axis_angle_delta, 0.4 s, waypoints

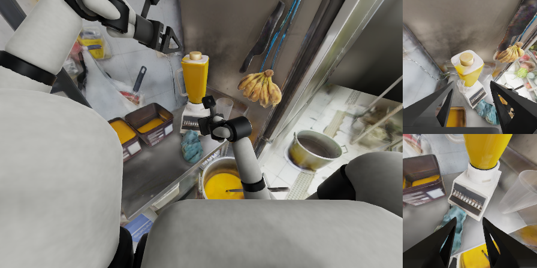R 511 42 156, 75 35 -56, 42 -91 0, 50. L 592 158 435, 64 -62 -46, -70 -71 -1, 69. Base. Camera 66 60 544, 69 0 -72, 0 -100 1

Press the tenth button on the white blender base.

done
